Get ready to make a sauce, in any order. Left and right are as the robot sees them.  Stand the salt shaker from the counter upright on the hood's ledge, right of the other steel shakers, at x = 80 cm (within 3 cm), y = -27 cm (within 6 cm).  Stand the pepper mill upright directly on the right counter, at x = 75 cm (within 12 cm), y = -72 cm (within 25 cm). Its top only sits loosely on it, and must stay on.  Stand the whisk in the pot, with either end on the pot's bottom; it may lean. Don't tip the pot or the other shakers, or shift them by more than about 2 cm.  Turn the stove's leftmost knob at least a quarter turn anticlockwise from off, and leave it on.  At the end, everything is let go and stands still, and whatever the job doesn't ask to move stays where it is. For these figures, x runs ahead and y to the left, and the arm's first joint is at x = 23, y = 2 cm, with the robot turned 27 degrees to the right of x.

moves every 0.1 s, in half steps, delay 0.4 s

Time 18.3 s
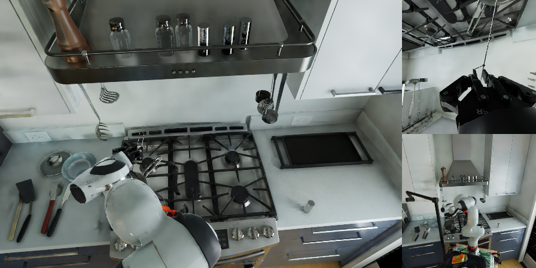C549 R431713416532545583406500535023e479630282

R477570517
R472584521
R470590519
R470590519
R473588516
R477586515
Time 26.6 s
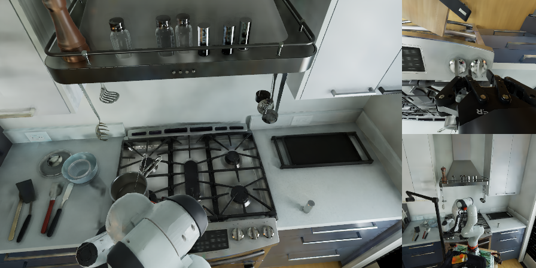C549 R408785340498593536400502492045e475634295

R484520507
R483516504
R483512504
R483510504
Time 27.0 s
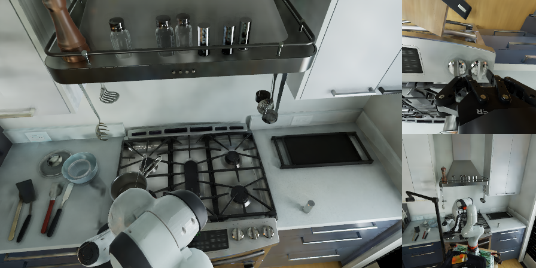C549 R408787341498593536400501492045e474636299

R486508504
R486508504
R487508502
R489506501
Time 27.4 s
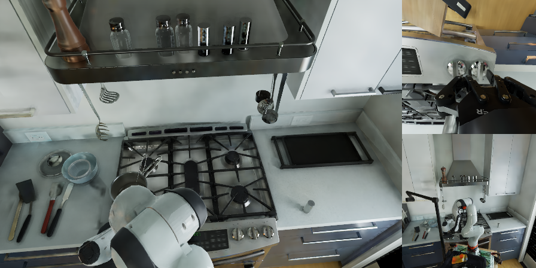C549 R408789341498593535400501492045e474637301

R493504499
hold
hold
hold
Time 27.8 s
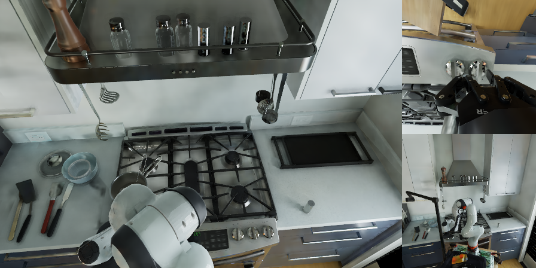C549 R407789342498594535400501492045e474637302

R503496500
R503496500
R503496500
R503496500
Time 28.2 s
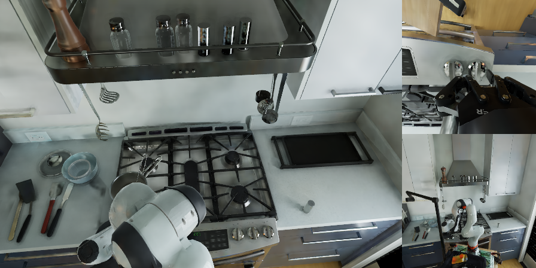C549 R406790342498594535400501492045e474638304

R503496500
R503496500
R503496500
R503496500500500500460
R503496500500500500460
R503496500500500500460
R501498498500500500467
R503498497500500500476
R503500497499500502485
R498500496499500502489
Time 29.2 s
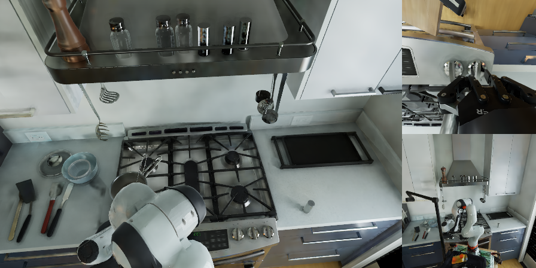C549 R406790342498594535400501492029e474638303

R498500496499500502489
R498500496499500502489
R498500496
R498500496
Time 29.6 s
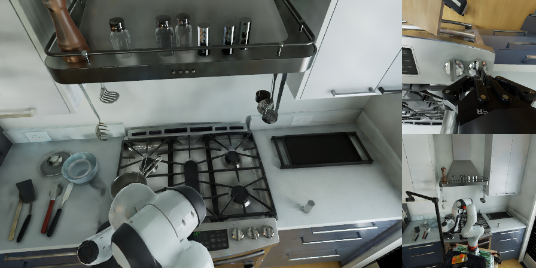C549 R406790342498593536400501492011e474638303

R498500496
R498500496
R498500496499460486490
R498500496501420472490
R498500496501386459490
R500500497502372452490
R500500497501364449490
R501500498503362447490
R501500498503362447490
R503498500503362447490
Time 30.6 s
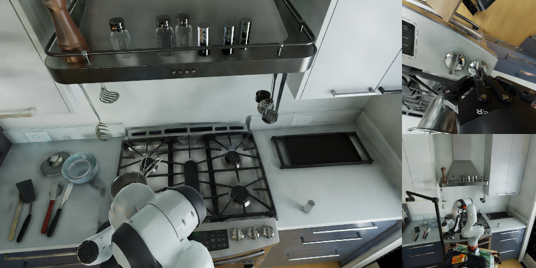C549 R406790342498593536411515457011e474638303

R503498500503360447490
R504498501503360447490
R503498503503402463490
R505498504502442479490
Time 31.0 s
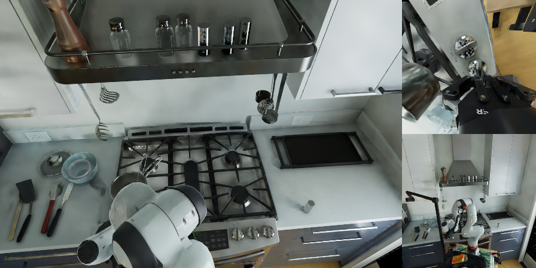C549 R405790341498593536465533412011e474638304

R503496505502472488490
R503496505501484493490
R503496505501490496490
R503496505500494497490
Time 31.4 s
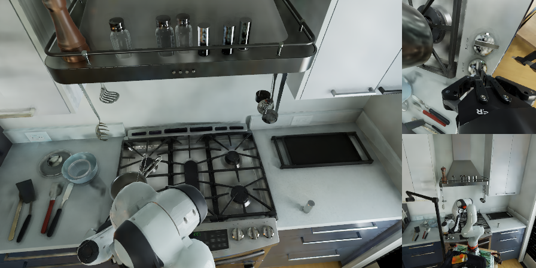C549 R405790341497593535528535411011e475638304

R503496505
R503496505
R503496505
R503496505
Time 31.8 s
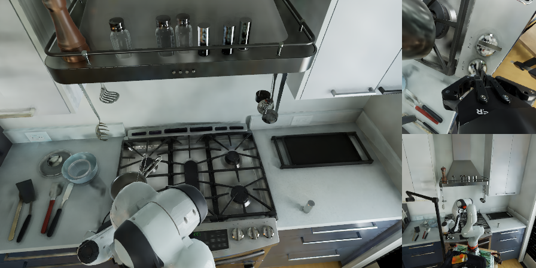C549 R406790341497594535537534413011e475638304

R503496505
R503496505
R503496505
R503496505503502500525
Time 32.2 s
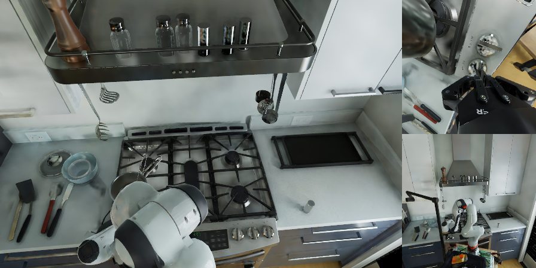C549 R406790341497594535538533414011e475638305

R503496505503502500525
R503496505503502500524
R502500501500502500516
R500506494498500499508
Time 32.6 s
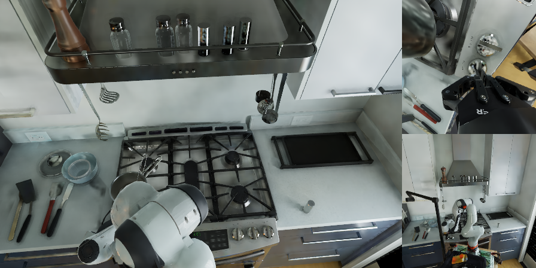C549 R406790341497594535538533414011e475638305

R498508493
R497508495
R495508496
R495508496
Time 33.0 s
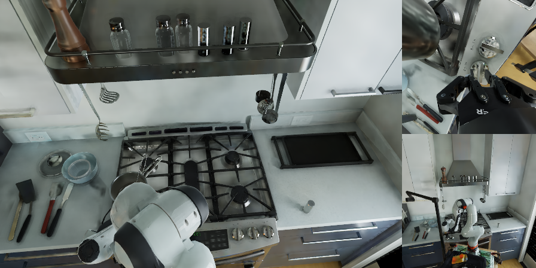C549 R406789342497593537538535414036e475638303

R495506496
R494506498
R496506499
R495476490
R497446482
R500412479503500503500
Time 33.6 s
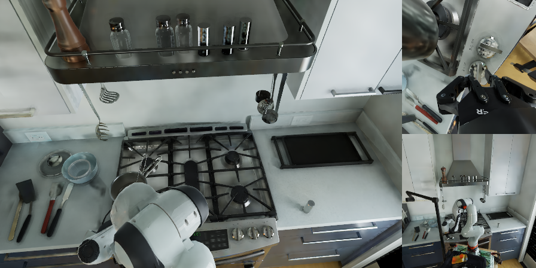C549 R407789341498593536538534414036e475638303

R511386481506502505500
R528360501512506513500
R541340519517510517500
R546322536522514524506e577472245
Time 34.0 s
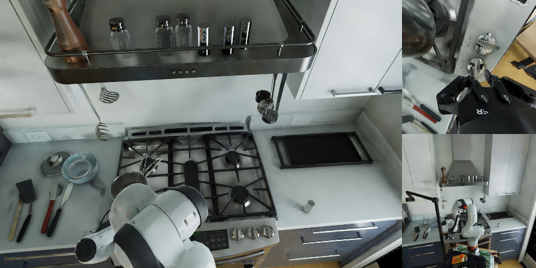C549 R404788338498595532538531413036e475637300

R535350533523512522506e578484303
R528338532522512529505e605496332
R528340526517514533500
R531336526513518534500
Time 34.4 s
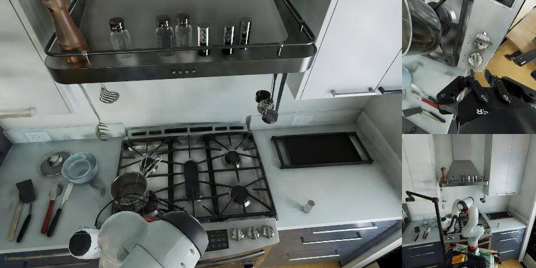C549 R404774336495596529533529410037e477630278

R535332527513520534506
R535332524510520535506
R534332521510520535507e626542413
R533334520509520536500
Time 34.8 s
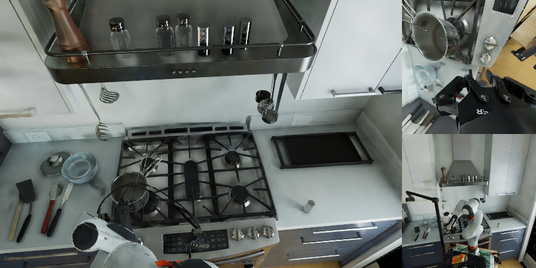C549 R406751342485592537521540411042e488629256

R530336520507522538505
R527336520506524539500
R525334524505524538506
R523334525505524538500
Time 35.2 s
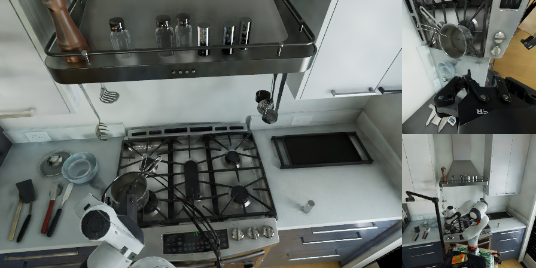C549 R409727348474586544504547412050e504632243

R522336527503526539506
R521338528503526539500e545528481
R522338529503526539505e536522489
R521338531503526539500
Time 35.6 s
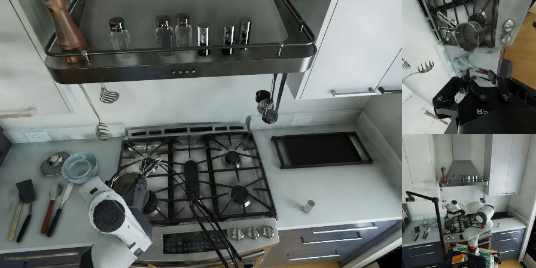C549 R412702352463578551486550414056e515638234

R523338532502526538507
R523340532502526538500
R524340536502526538506
R526340540502526538500
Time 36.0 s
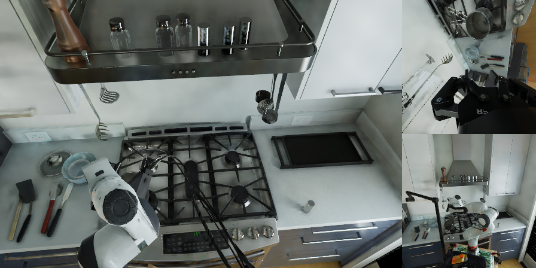C549 R414678357454567558467548419062e520642230

R528340545502528538505
R528338547502528538500e480484512
R525338548502528538505e474478518
R523338551503528537500
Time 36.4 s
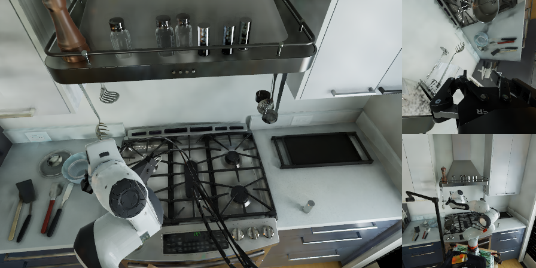C549 R416654360448556565449541424069e522644229

R523338556504528535506
R525336560504528535500
R522334561504528535506
R518332560504528535500
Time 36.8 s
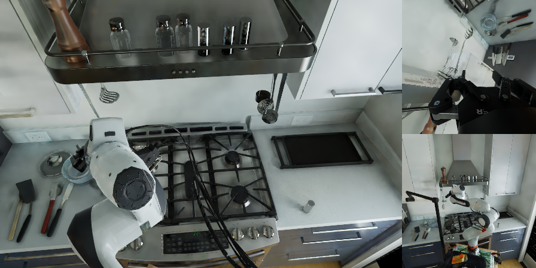C549 R419630363445544571434530431075e520643229

R515332560504528535505
R513332559504526535500e435460552
R508334565504524532505e436458566
R506338570502522528500
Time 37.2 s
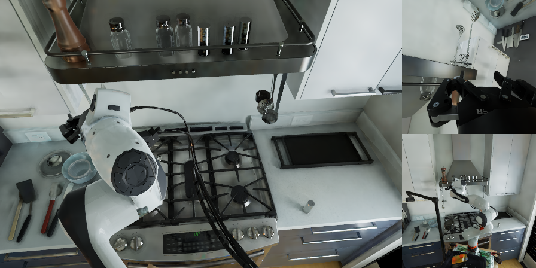C549 R423606369447533578423519439081e515640231

R490354589502520520500
R477368604501516511500
R479408590500512506500
R487442568499510504500
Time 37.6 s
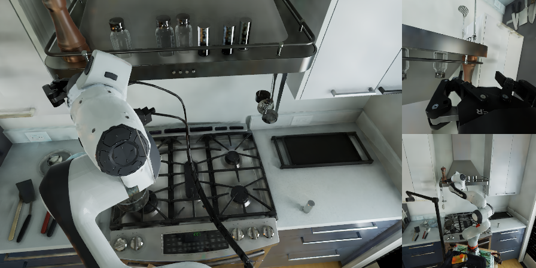C549 R425583374450522584415506448086e508635237

R499468544499510502500
R508480525499510502500
R512484513500510500500
R515488510500508500500
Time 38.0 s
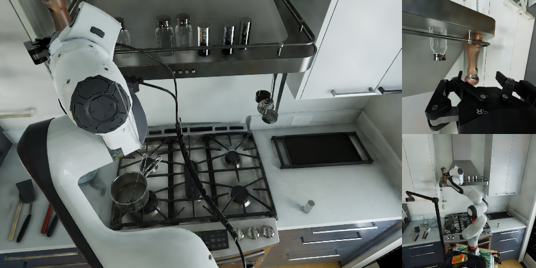C549 R421567383452518586413501451088e500630248

R512492510500506500500
R508498509
R504500508
R499502504
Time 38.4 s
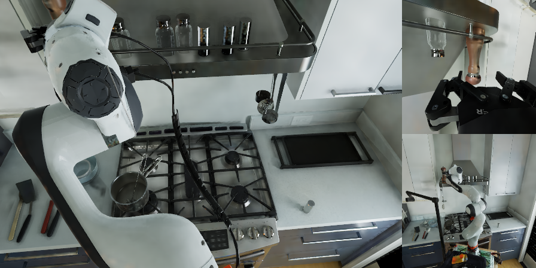C549 R421564386453517587412500452088e498629252

hold
hold
hold
hold
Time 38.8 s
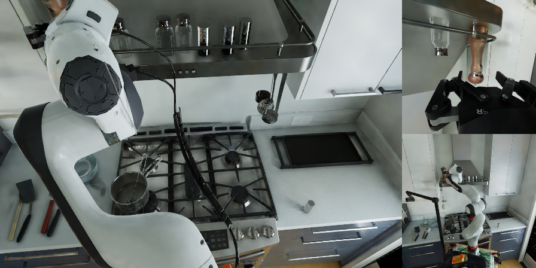C549 R422563387455518588411500454088e497629253

hold
R486506522
R471512546
R457516569500500500495
R450514584502500501495
R446510591503500503494
R446506591
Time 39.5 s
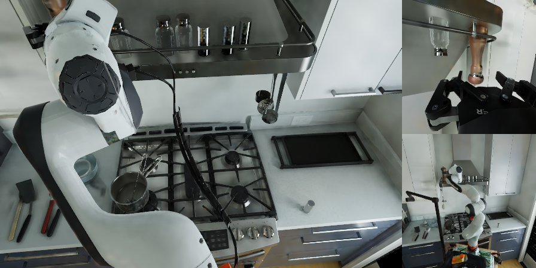C549 R421564388455518587411500454088e496629254

R450502584
R454498573
R463494556
R472490539
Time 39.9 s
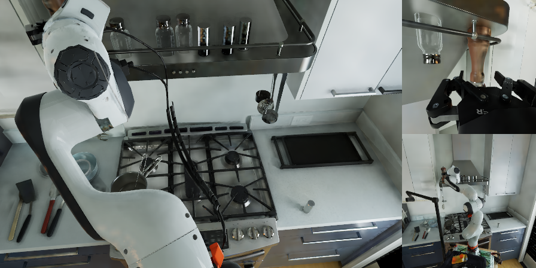C549 R415568399455520587411500454081e492628262

R482486524504500501460
R488486511504500501460
R492486504504500501460
R494490500503500503460
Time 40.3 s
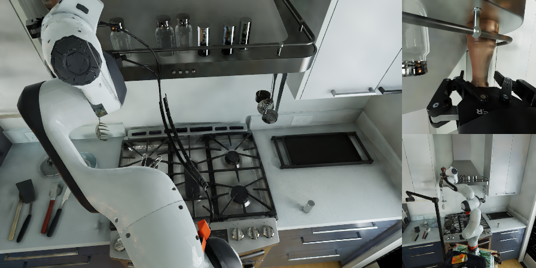C549 R409571409455520587411500454080e488628271

R494492500502498501460
R494496500502498501460
R494496500502498501460
R496496499502498501460
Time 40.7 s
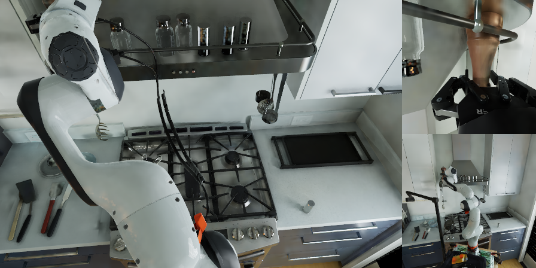C549 R408570412456519588411500455055e486628274

R496496499
R497496500
R497496500
R498496499
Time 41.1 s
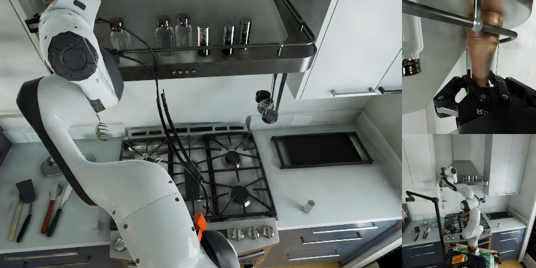C549 R407570412455519588411500455050e486628274

R500476500504500501490
R500456500
R500436500507500504490
R500426500510500503490
R501430498509500502490
R503438497507500501490
R511452481
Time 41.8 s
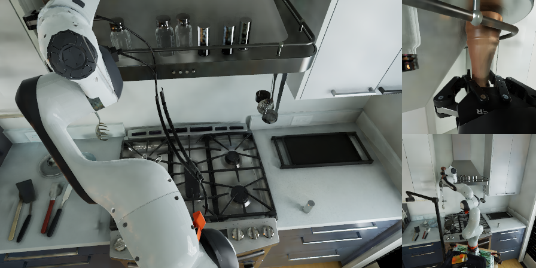C549 R407566412455516588411500454050e486628276

R520466462
R532482441497502495490
R543494421495502493490
R552504408494500492490
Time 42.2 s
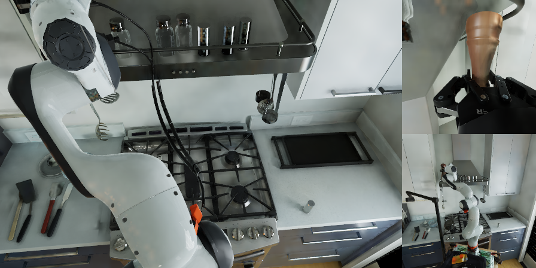C549 R407556411454510588411499454050e484629279

R560516399491500492490
R565526398489500491490
R570532399489502491490
R571536401489502491490
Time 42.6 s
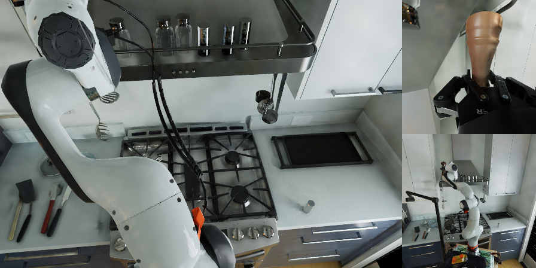C549 R410551405454509588411499454050e485628276

R570538402489500491490
R576546407489500491490
R579552413491500492490
R567552433492498494490
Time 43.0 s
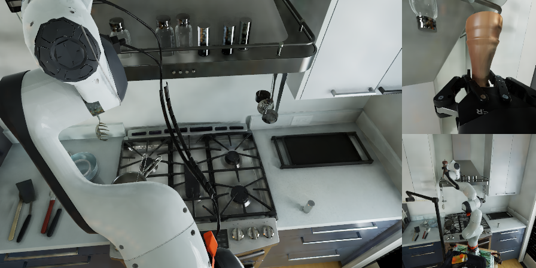C549 R417549392454511588411499454050e490628265

R570566452492498494490
R577578468494498495490
R579584478494498495490
R584586482
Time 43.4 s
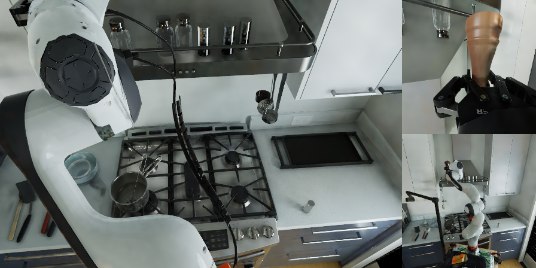C549 R426550380456514589410499455050e496629253

R584586485
R584586485
R583588486498498499490
R581588485
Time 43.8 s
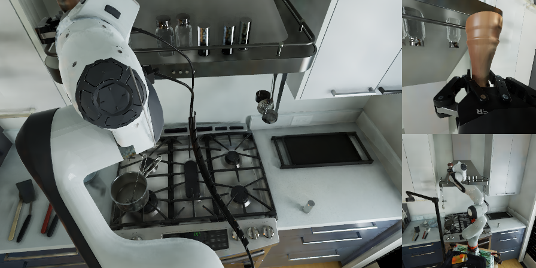C549 R436557377457517589410500456050e502631245

R578586485e572542449
R577586484e574546453
R578588485
R578586485
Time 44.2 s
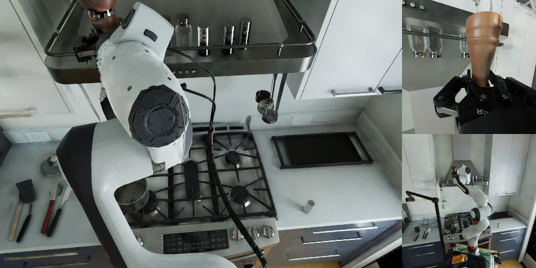C549 R448566377458518589409500458050e508635238

R577588487501498498490
R577586487
R573586488
R573586488
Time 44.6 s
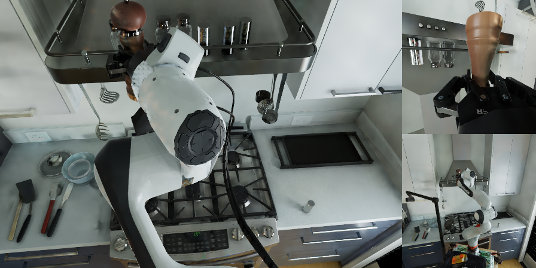C549 R459575377459518589409499458050e515639233

R573586488
R570586489
R567586489501496498490
R564584489
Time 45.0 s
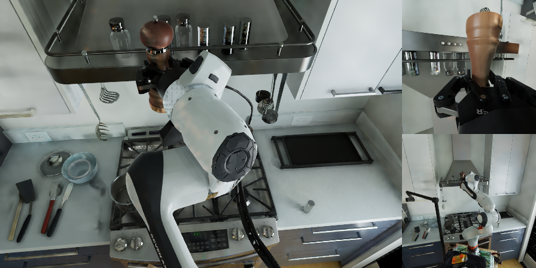C549 R471584377460518590409499459050e521644228

R559580490e565560479
R540564490503494497490e557552485
R530558489501492498490
R522552490501492498490
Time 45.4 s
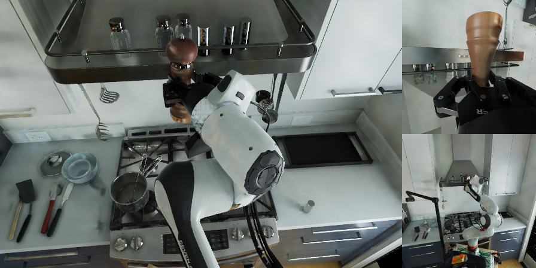C549 R484594378461518590408499460050e526649224

R521550491501494498490
R518546494501494498490
R514542493503494497490
R510538495503494497490
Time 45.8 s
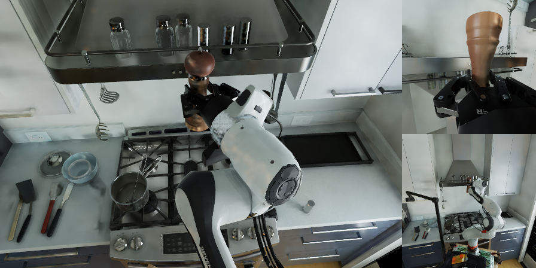C549 R492601377462518591408499461050e531654221

R507536495501494498490
R507536495501494498490
R505534497501494498490
R505534497501494498490
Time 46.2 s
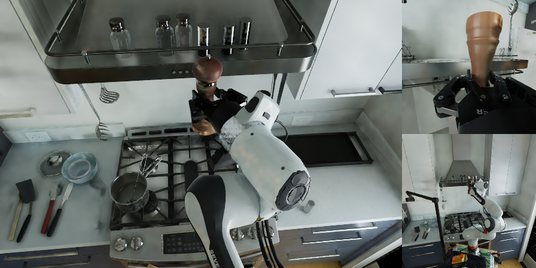C549 R497605377462518591408499461050e533657220

R501530496501494498490
R495526496503494497490
R491524495503494497490
R490522497501494498490
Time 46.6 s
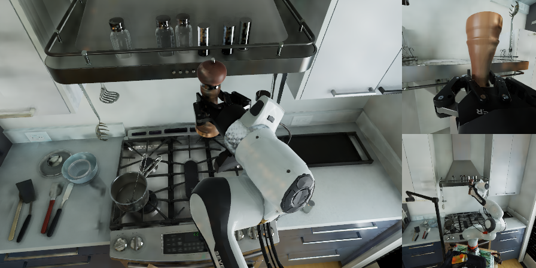C549 R499607377462518591408499461050e533658219

R490522497501494498490
R490522497501494498490
R490518497501494498490
R493512496
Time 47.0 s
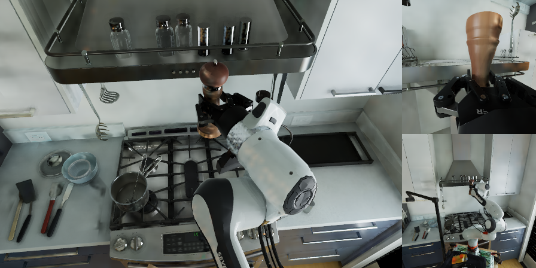C549 R500607377462518591408499461050e534659219

R497506497
hold
hold
hold
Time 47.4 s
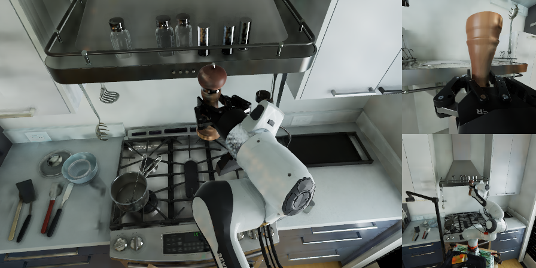C549 R499610377460518590408500460050e535660219

hold
hold
R523518507500504500490
R548536512500506500490
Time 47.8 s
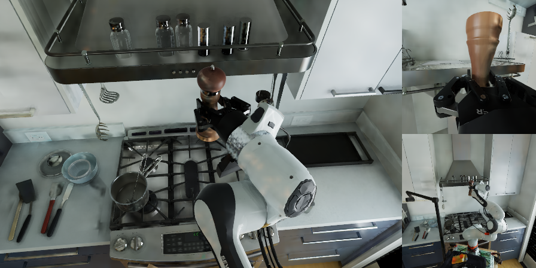C549 R499610376459518590409500458050e537661219

R564552515500508500490
R575562514500508500490
R577564508500508500490
R574562505500510500490
R573562504500510500490
R573562504498510499490
